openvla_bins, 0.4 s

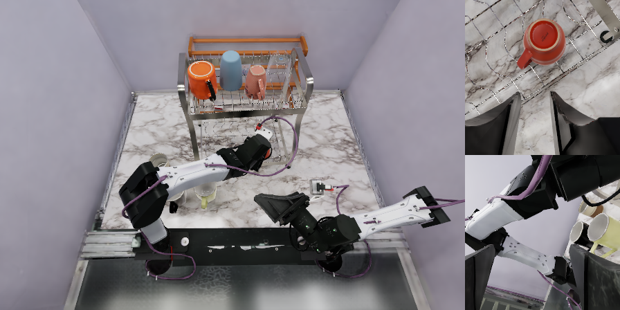R 84 115 584, -65 -72 23, 20 13 97, 87. L 84 11 835, 36 -26 90, 87 44 -23, 36. Camera 855, 0 -49 -87

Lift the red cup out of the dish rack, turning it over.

128 128 128 128 128 128 255 128 128 128 129 127 128 105
